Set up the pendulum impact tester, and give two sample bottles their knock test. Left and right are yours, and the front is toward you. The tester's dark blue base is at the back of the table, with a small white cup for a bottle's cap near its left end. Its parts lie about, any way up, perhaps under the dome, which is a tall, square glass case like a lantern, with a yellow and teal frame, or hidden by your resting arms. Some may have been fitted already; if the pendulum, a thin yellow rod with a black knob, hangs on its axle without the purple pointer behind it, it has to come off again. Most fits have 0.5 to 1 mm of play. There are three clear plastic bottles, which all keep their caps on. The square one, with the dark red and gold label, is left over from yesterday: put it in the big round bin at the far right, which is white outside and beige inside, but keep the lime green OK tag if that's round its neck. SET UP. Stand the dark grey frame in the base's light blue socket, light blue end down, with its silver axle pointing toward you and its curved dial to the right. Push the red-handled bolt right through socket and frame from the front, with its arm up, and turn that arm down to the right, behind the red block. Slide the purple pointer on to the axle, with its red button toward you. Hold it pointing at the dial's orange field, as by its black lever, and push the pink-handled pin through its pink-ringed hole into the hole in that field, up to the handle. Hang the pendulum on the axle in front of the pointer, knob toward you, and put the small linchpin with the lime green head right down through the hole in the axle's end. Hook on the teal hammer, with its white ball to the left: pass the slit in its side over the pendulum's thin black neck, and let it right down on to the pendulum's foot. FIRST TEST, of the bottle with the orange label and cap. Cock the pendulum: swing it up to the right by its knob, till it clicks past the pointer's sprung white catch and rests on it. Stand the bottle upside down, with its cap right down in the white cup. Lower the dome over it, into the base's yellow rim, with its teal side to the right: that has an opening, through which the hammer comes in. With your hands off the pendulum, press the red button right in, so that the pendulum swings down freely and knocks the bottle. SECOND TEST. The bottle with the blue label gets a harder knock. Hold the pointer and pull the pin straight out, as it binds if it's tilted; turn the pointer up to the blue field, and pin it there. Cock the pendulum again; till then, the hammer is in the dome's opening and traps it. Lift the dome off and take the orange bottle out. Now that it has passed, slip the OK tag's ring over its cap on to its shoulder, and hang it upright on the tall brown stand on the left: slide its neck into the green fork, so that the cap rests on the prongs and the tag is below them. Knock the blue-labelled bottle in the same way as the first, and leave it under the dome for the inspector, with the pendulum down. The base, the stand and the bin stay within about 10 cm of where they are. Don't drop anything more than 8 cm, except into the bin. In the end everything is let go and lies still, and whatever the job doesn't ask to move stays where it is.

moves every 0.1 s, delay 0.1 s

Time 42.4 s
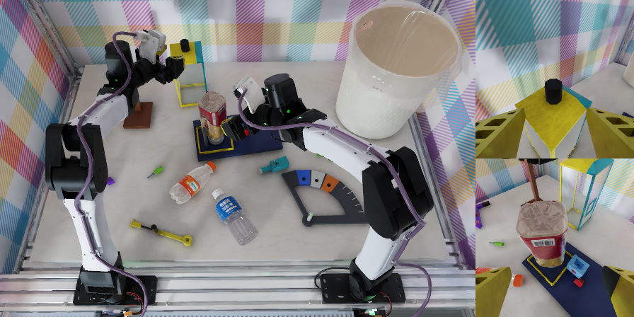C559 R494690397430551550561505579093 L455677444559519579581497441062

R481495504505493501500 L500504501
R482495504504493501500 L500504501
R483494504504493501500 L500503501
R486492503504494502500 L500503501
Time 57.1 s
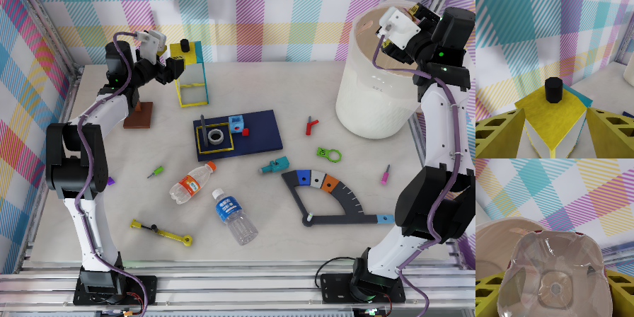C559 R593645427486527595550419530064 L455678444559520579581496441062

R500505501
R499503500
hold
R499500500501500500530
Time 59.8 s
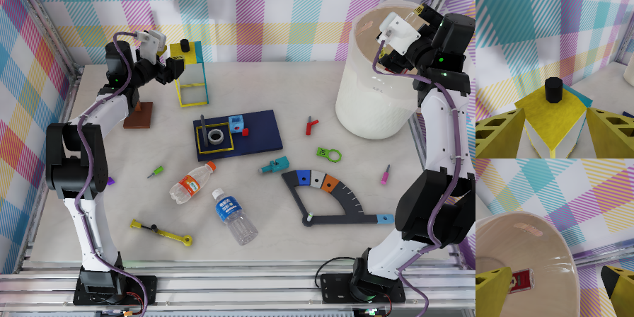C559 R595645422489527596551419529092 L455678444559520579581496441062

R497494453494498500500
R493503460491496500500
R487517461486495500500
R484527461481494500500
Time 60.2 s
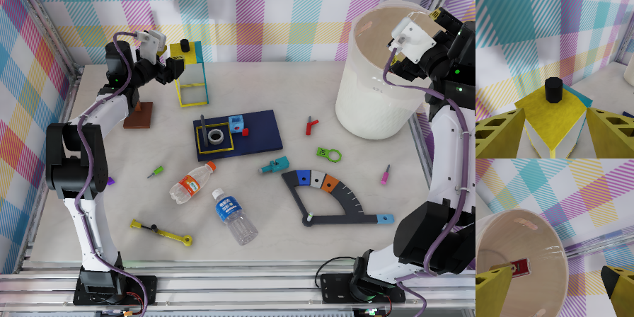C559 R595639409490527596550418528092 L455678444559520579581496441062

R482533458478493500500
R480532454477493500500
R479530451477492500500
R477528449478492500500
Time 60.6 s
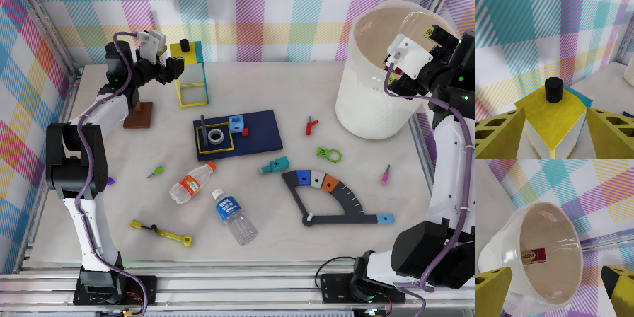C559 R591645398488544589548424544092 L455678444559520579581496441062

R481521461483493500500
R480520462484493501500
R480522460483493501500
R477524455481492500500
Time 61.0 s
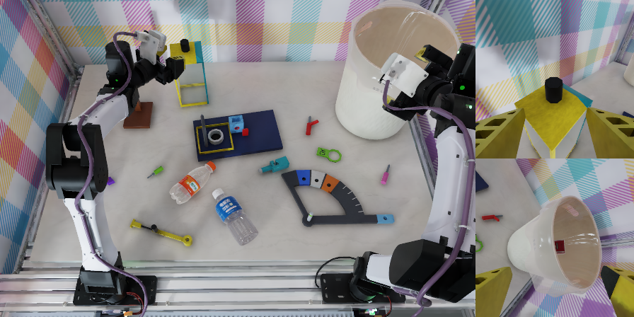C559 R588650387485556582547431555092 L455678444559520579581496441062

R480519462484493500500
R479523462483493500500
R479528462481493500500
R477533459479492500500
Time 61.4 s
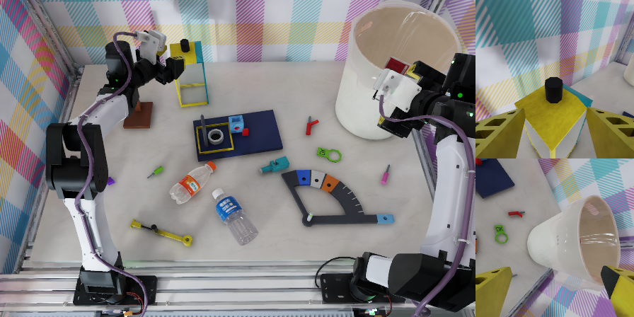C559 R583654378481565574543438565092 L455678444559520579581496441062

R476539457478492500500
R477545457476492499500
R478545460477492499500
R480545464477492498500
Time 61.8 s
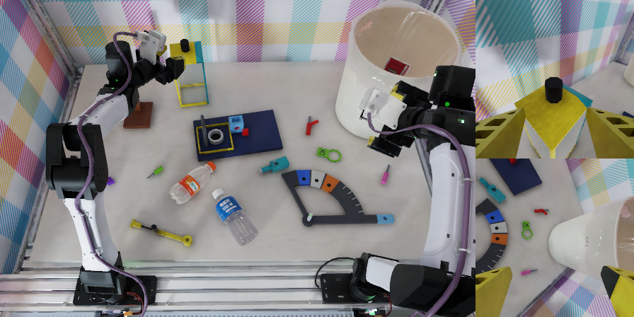C559 R576664369477576561538449578092 L455678444559520579581496441062

R481546466477492497500
R481546468478492497500
R482547469479492496500
R484547471479492496500
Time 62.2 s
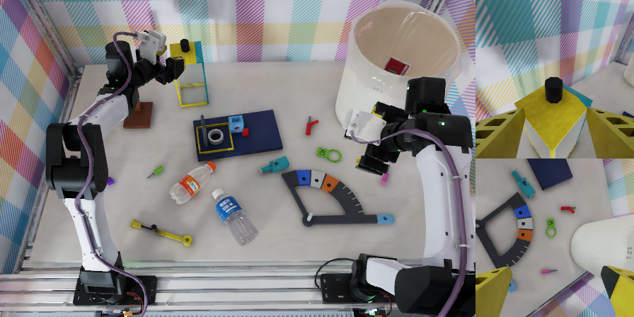C559 R570676362475586545530462588092 L455678444559520579581496441062

R485547472480493495500
R490533478484495496500
R490535479485496495500
R490538481485496495500
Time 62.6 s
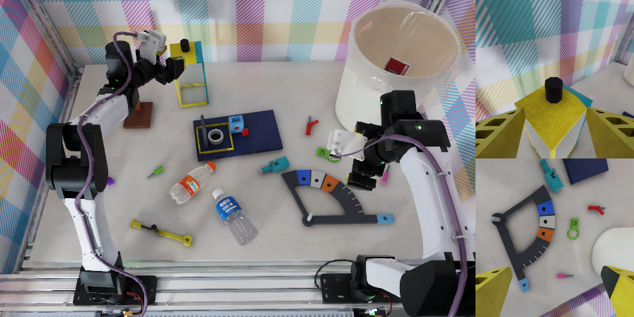C559 R566686358477592533522472593092 L455678444559520579581496441062

R488547479483495494500
R492535484486497495500
R494533484488497494500
R493535481488497493500
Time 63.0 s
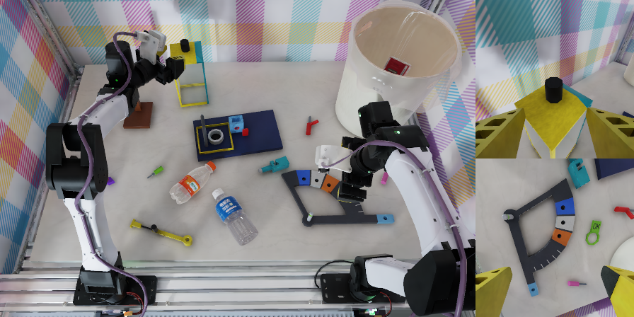C559 R563697354480595522515481597092 L455678444559520579581496441062

R491544475485496492500
R495533479487497493500
R498531479488497493500
R499528479490497492500
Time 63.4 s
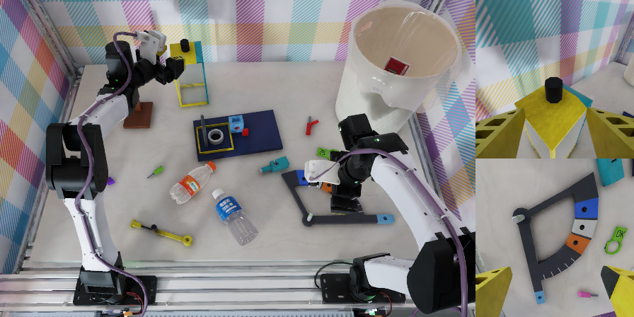C559 R560707349485598514509488599092 L455678444559520579581496441062

R499531475488496492500
R500528476488497492500
R502522480490499493500
R503518481491499494500
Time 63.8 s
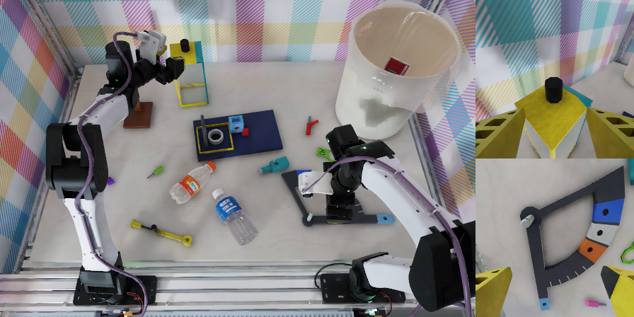C559 R558715345490599508504492600092 L455678444559520579581496441062

R503516481491499494500
R504515481491499494500
R504514481490498494500
R505513481490499494500
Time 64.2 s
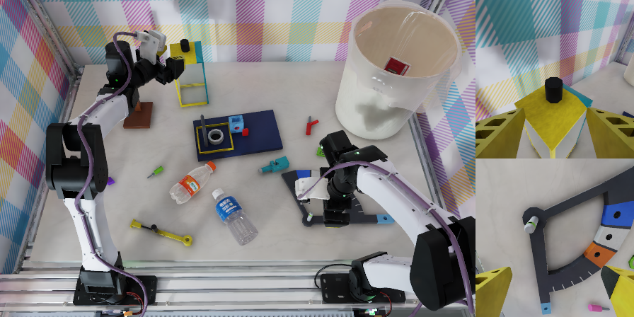C559 R558718344492599507502493600092 L455678444559520579581496441062

R505513480490499495500
R505513479490499495500
R505511481491499495500
R504508483492499495500
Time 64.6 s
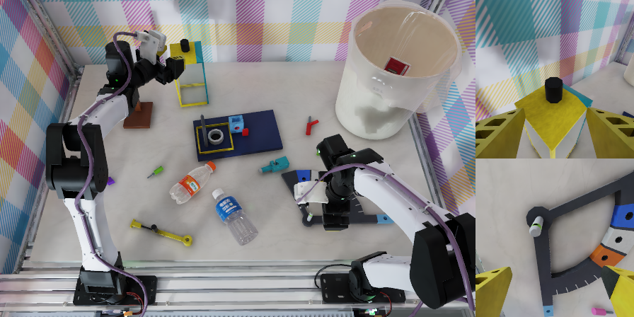C559 R558720342494600506501494600092 L455678444559520579581496441062

R505506484492499496500
R505506484491500496500
R506505484491500496500
R506505484491500496500
